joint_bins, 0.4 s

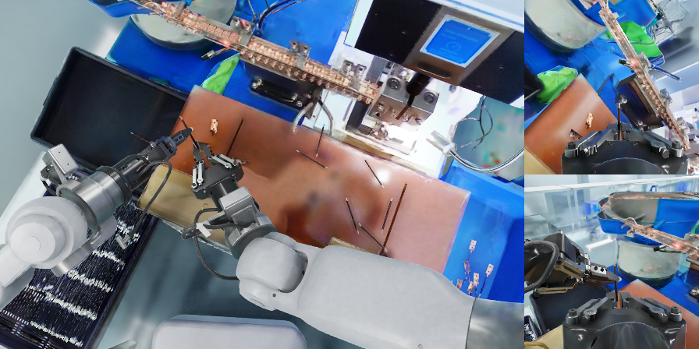R joints -141 -55 84 111 103 12 35, 589 44 102, 76 50 -41, 55 -84 -1, 5. L joints 18 -43 19 -109 -128 5 -42, 613 61 107, 73 -48 -48, 10 -63 77, 4. Camera 348 -90 771, 27 1 -96, 5 -100 0

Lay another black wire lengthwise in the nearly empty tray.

135 146 123 148 122 128 133 51 129 142 121 136 118 142 139 0
